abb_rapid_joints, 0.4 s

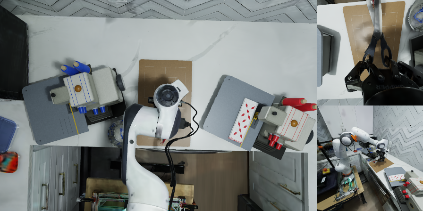R joints -26 8 18 -111 -4 118 -5, 581 -87 96, -3 -1 -100, 3 100 -1, 54. Camera 536 -60 1147, 3 0 -100, 7 -100 0
MoveAbsJ [-25.7,8.2,18.1,-110.6,-3.7,118.2,-5.0], vmax, fine, tool0;
g_MoveTo 53.8;

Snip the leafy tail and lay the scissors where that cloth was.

MoveAbsJ [-21.9,8.6,20.6,-119.9,-3.8,129.1,4.0], vmax, fine, tool0;
g_MoveTo 14.1;
